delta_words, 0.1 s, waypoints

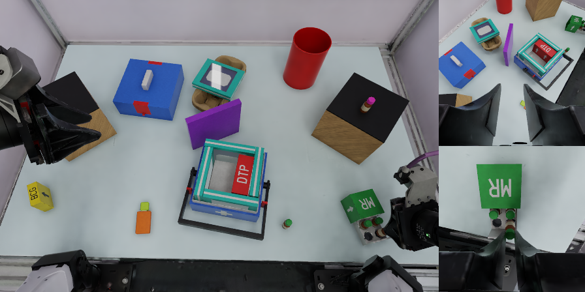R 372 624 111, -12 88 46, 97 1 24, 14. L -218 373 230, 76 38 52, 57 0 -82, 36. Camera 707, -1 89 45, 100 1 0

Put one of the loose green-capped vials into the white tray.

R right 1 tipaway 0 close 14 L right 0 cw 1 open 1
